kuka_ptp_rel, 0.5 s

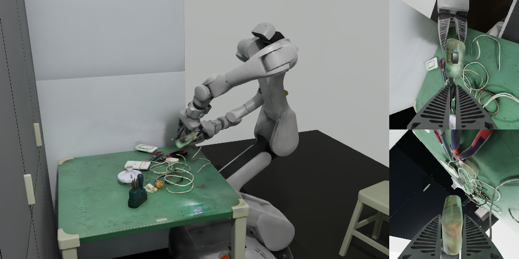R joints -121 -8 9 -107 137 -47 1, 347 -114 135, 87 50 -2, -36 61 -71, 49. L joints -44 59 137 -129 0 -2 -25, 421 -5 197, 17 -59 -79, -41 68 -60, 10. Camera 955 1693 877, -32 -88 -34, -94 34 0

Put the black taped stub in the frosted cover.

R: GRIP(38.9)
L: PTP_REL {A1 3.22, A2 6.87, A3 2.28, A4 -2.84, A5 8.67, A6 -6.18, A7 6.22}
L: GRIP(5.0)
